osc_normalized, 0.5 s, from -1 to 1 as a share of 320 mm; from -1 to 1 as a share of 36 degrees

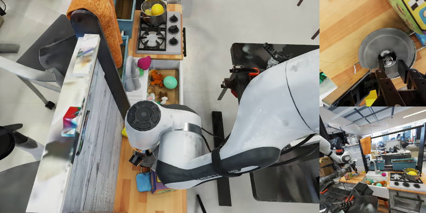R 668 185 54, 6 -4 -100, 48 88 0, 30. Camera 600 366 775, 4 -45 -89, -100 -7 0

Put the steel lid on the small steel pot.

[-0.100, 0.005, 0.266, 0.002, -0.007, -0.001, -0.36]
